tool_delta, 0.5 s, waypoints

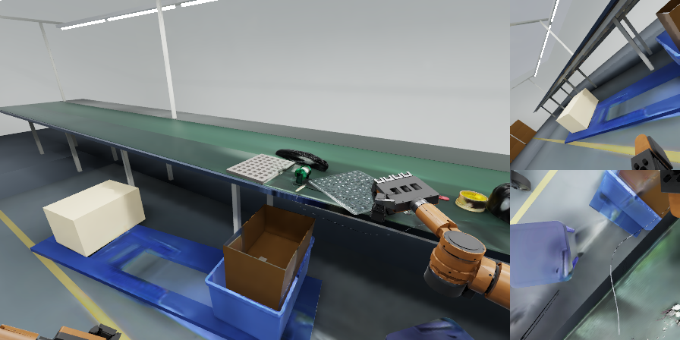R 438 484 726, -1 98 18, -56 14 -82, 20, tips -97 -81 141, -86 -99 138, -61 -115 140, -37 -90 43, -19 -109 34. L -498 783 492, -27 38 88, 96 7 26, 151, tips -94 46 167, -183 208 115, -159 231 111, -37 91 42, -18 109 35. Base. Camera 491, 0 40 92, 100 1 0

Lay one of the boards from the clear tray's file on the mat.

R501498495500500500499t500500500i501500500m501501500r500500500l500500500 L500500500t500500500i500500500m500500500r500500500l500500499 B500500500
